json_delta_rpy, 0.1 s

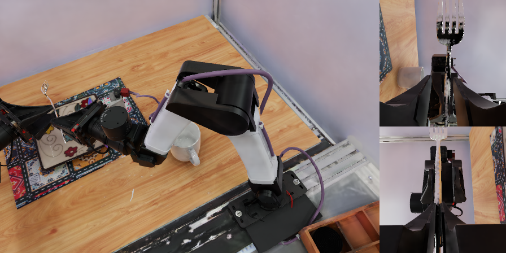R 358 80 173, 85 52 -1, -1 0 -100, 8. L 407 97 165, 42 -91 -1, 3 0 100, 30. Camera -147 -38 721, 51 -23 -83, -46 -89 -4

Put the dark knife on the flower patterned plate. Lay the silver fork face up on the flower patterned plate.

{"right": {"grip": 0.00}, "left": {"position": {"x": -2.5, "y": 16.3, "z": 1.0}, "rotation": {"roll": 1.3, "pitch": 0.2, "yaw": 0.0}}}
